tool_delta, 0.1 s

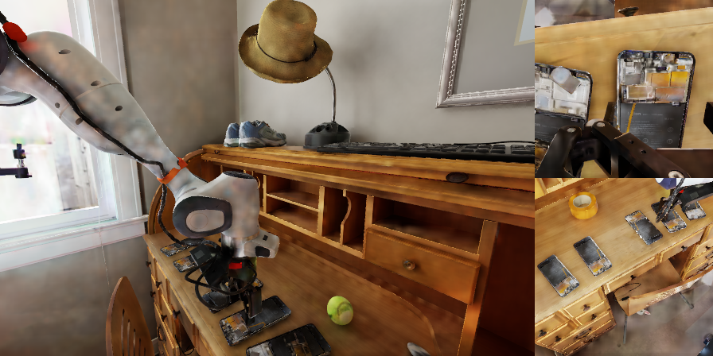R -65 423 464, 0 100 0, -54 0 84, 78. Camera 638, 0 19 98, 100 0 0

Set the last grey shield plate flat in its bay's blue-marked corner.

R500500500500500500499
